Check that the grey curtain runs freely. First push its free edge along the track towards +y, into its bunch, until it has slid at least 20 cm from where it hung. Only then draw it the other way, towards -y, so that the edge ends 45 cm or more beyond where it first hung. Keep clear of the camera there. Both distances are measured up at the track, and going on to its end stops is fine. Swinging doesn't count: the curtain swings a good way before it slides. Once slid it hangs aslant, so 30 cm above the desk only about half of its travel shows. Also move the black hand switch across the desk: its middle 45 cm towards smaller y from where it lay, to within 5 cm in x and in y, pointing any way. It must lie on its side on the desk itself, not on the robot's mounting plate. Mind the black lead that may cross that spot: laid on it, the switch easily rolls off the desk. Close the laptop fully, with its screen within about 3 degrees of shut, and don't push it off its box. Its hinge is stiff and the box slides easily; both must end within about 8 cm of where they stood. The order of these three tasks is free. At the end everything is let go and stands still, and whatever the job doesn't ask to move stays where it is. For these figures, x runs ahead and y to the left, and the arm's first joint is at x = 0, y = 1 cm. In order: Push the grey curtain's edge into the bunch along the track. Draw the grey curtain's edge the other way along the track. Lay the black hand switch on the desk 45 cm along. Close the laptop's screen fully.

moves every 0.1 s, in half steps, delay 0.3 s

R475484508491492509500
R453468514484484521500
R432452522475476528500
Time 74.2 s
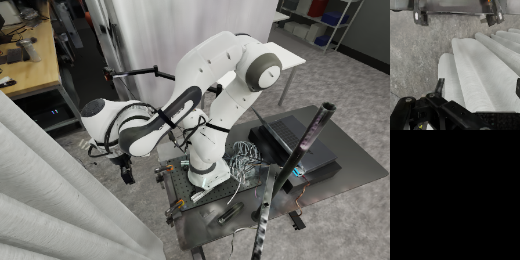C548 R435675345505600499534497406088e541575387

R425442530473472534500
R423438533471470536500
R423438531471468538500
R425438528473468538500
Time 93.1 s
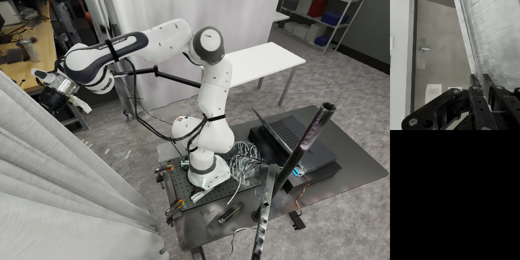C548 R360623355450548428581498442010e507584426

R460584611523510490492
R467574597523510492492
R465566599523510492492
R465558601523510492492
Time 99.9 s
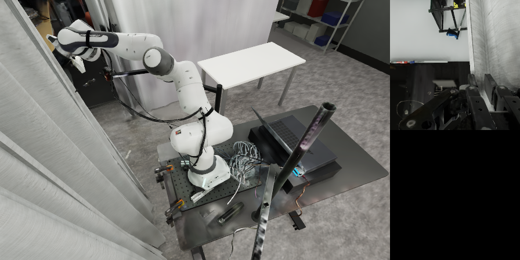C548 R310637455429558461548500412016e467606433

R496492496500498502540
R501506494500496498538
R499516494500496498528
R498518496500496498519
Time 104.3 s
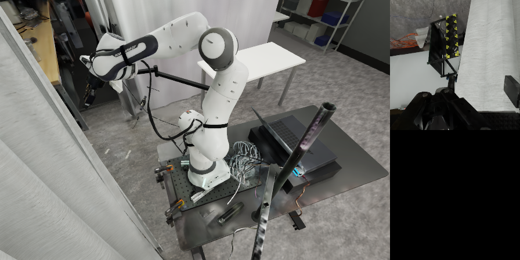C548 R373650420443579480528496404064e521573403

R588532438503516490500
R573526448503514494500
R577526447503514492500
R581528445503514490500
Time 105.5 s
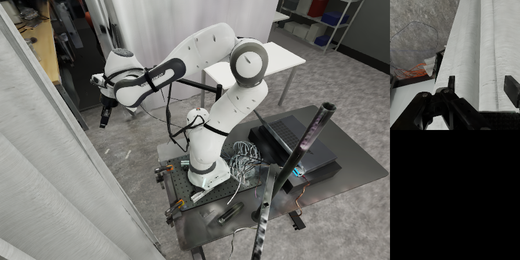C548 R398658398454588491515497401064e542576388

R565528474505514492500
R558528479507512495500
R552526484507512495500
R547526488507510495500
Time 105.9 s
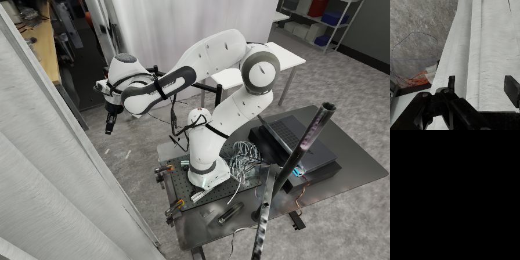C548 R405660392457590493511497401064e549579384

R543524492505510494500
R539524493505510494500
R539524495504512496500
R537524495506512497500
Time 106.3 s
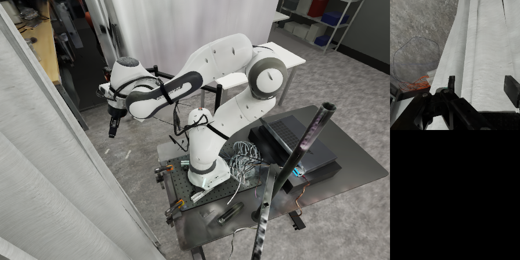C548 R409661389459591494510498401064e553581383

R534524499506510497500
R530522503506510497500
R526520506504508498500
R523520508504508498500
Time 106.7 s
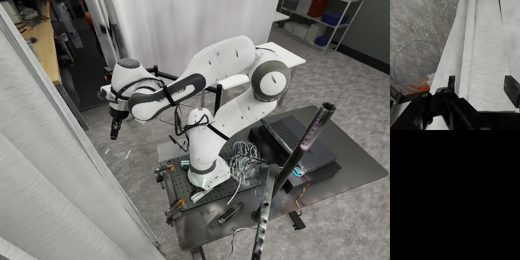C548 R411661387460592495509498400064e555582382

R521520508504508498500
R521520508504508498500
R519518508504508498500
R514510505504506500500
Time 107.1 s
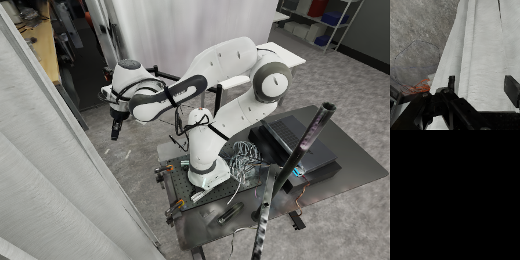C548 R412662387460592495508498400064e556583381

R506504503
hold
hold
R496498500
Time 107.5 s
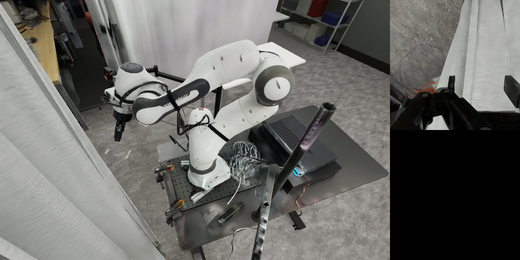C548 R415664388461592498505500400064e557584380

R496500500
R496500500
R496500500
R496500500
R496500500
R496500500
R496500500
R496500500
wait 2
R499502494500498498500e494494501
R500506480501496494500e490492499
R504510460503492490500e484488495
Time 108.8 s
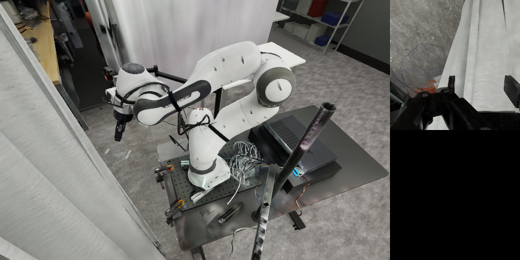C548 R415664388460592499504500400064e558585379

R510518433503486486500e479482488
R519530403502484480500e473478484
R531542380502480474500e468476477
R544554361505476468500e464474473
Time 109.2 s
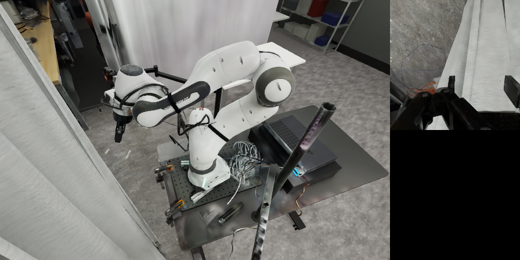C548 R415665384462593500507503400064e556583378

R562564347505472464500e461474466
R581574338508468461500e459474464
R601584332508466457500e459476460
R623592332508462453500e460478458
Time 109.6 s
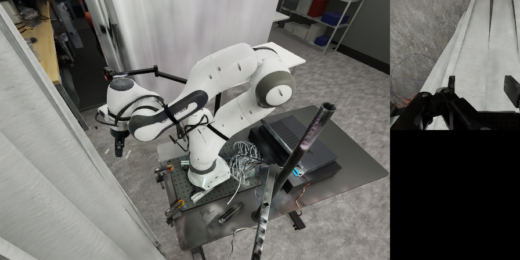C548 R420673366474597500518505402064e553580375

R647598336508460451500e460480458
R670602346509460447500e464482459
R691604360509460447500e467486461
R710600378509462445500e473490463
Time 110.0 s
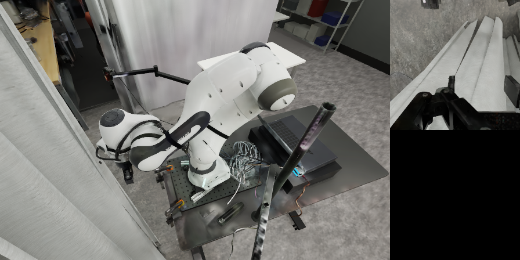C548 R436687342494600505535506406064e548578369

R722594399507462444500e477492468
R730584422507464446500e482496474
R728572444509466449500e488496479
R722560463508470451500e491498483
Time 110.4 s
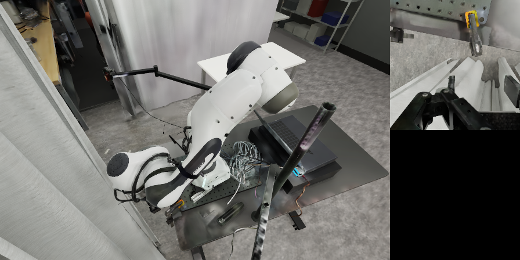C548 R465704324518597513553502415064e545576364

R707546480508472455500e493500485
R685534492506476458500e495500490
R659522500505480464500e497500494
R626514501503486470500e498500496
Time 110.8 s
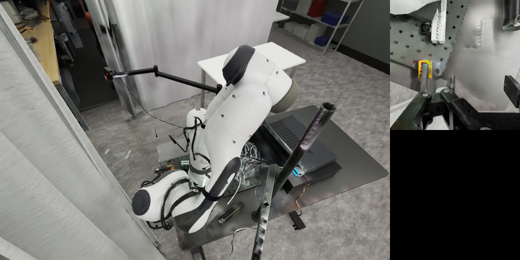C548 R498715319536590524565494424064e543576361

R590506500500490478500e500500498
R557498495497496484500e502500498
R535494493497498488500
R523494492497500490500
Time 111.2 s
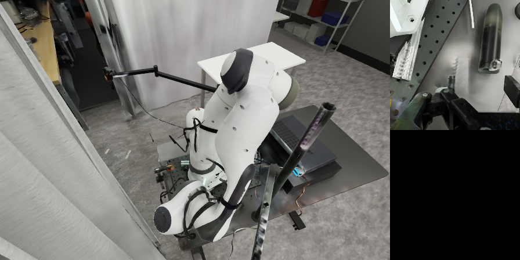C548 R517719320545583532570489430064e542576360

R519494492497500492500
R517494491497500492500
R517494491497500494500
R513494491497500494500
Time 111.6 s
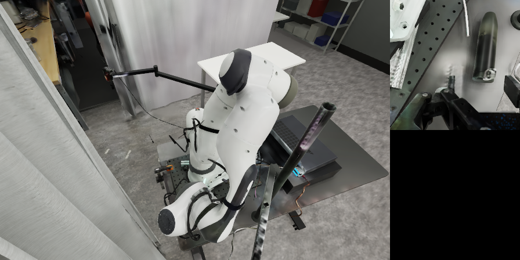C548 R519719320547582533571488430064e541575360

R507496495
hold
hold
R496500502
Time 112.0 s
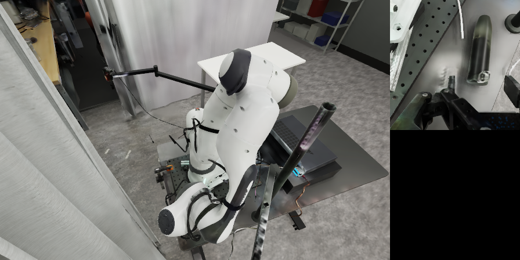C548 R521719319549581531570484431064e541575360

R494502501
R496502502
hold
hold
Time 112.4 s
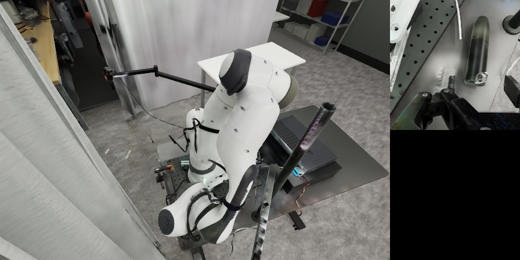C548 R521718319550581531570484431064e542575360

hold
hold
hold
R511522493503504494500
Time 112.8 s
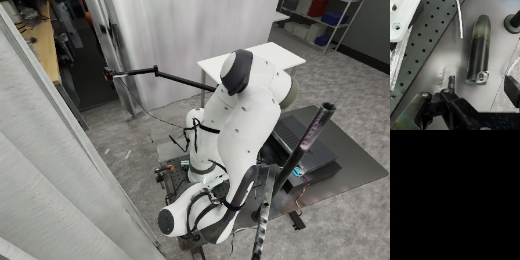C548 R521719319549581531570484431064e541576358

R521542486505506486500
R531560485500512482500
R544564478490518475500
R548552482478522476500
R543542492470524481500
R539536508471520489500
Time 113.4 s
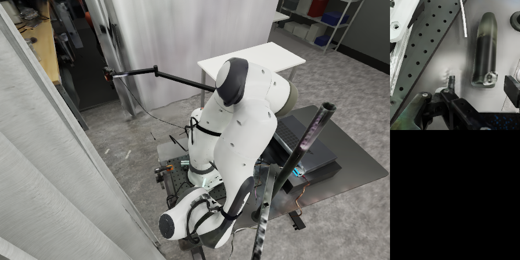C548 R523727321554578532567484427064e536576349

R538532521474514496500e484494503
R532526523480510500500
R529522517486506501500
R523518508492502501500
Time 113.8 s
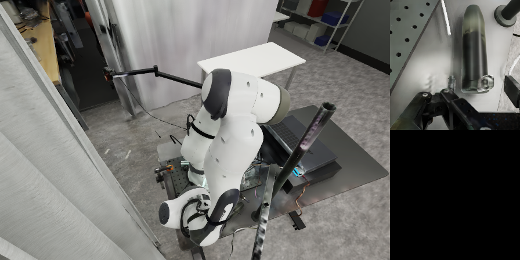C548 R529734321563576515556468423064e530576342

R518516504
R512516501
R508512499
R508510499
